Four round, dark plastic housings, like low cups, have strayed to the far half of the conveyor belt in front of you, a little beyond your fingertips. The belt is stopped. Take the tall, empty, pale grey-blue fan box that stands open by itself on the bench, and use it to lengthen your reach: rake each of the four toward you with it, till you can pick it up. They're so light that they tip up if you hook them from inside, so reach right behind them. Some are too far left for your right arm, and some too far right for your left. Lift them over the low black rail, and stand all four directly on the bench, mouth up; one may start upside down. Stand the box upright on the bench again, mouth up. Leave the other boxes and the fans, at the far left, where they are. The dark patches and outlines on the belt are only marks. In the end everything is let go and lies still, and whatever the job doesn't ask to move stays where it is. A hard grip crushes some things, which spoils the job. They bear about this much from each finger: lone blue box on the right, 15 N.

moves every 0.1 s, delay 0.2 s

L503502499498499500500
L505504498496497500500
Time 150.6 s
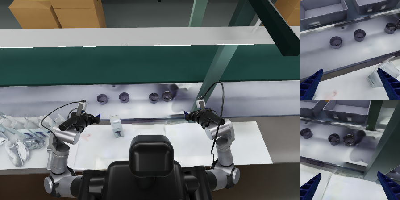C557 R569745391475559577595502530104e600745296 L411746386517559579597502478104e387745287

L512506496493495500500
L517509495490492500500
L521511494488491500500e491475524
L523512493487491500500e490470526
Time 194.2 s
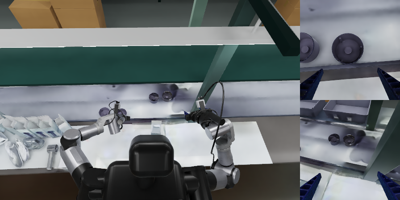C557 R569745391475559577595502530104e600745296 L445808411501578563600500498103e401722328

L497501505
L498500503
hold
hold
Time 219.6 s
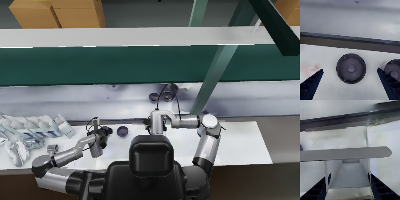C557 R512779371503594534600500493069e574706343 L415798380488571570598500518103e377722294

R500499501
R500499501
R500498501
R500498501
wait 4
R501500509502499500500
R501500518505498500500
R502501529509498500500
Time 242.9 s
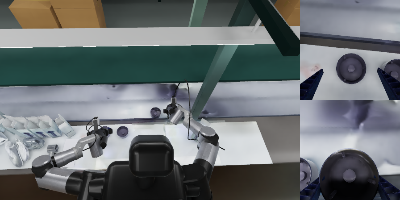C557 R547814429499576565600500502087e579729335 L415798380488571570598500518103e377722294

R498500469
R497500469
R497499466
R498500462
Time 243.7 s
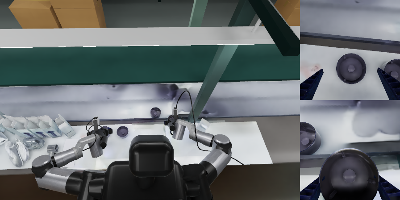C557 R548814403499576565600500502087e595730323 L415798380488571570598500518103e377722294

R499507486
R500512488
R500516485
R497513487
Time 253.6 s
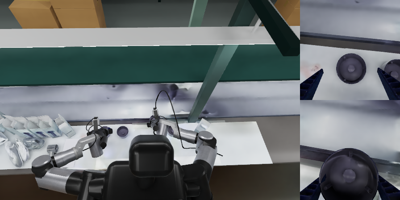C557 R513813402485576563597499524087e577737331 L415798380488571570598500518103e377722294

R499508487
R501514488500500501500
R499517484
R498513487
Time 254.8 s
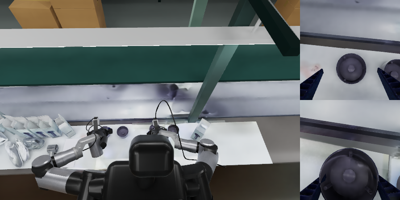C557 R512822389484576563597500524087e580745323 L415798380488571570598500518103e377722294

R499504497499500500517
R499502498499500500517
R499501499500500500511
hold
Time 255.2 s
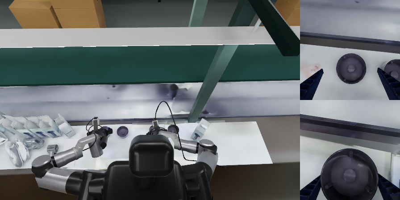C557 R512824388484577562597500524097e579746323 L415798380488571570598500518103e377722294

hold
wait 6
R500494501498500499500
R500487501497500499500
R499468505495499499500
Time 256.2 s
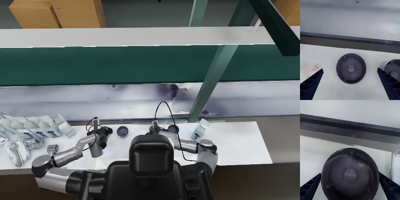C557 R512824387485577562597500524103e579745323 L415798380488571570598500518103e377722294

R501457505492500498500
R499449509492500498500
R498450507492499498500
R500462507495500499500
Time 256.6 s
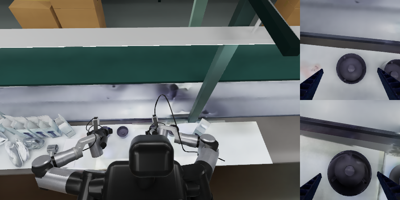C557 R512813387487584552597500524103e579738329 L415798380488571570598500518103e377722294

R499474507497500500500e497492506
R501489503e498499502
R499495503
hold
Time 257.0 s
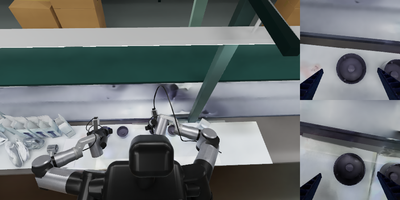C557 R512800388489588545597500524103e578731334 L415798380488571570598500518103e377722294

hold
hold
hold
hold
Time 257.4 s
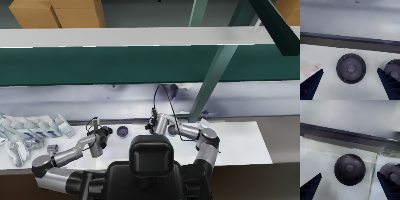C557 R512800389488589545597500524103e578731334 L415798380488571570598500518103e377722294

hold
hold
hold
hold
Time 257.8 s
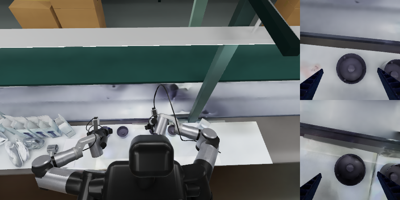C557 R512800389488589545597500524103e578731334 L415798380488571570598500518103e377722294

hold
hold
hold
hold
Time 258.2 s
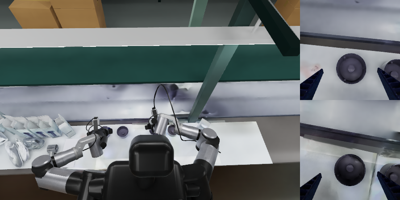C557 R512800389488588545597500524103e578731334 L415798380488571570598500518103e377722294

done
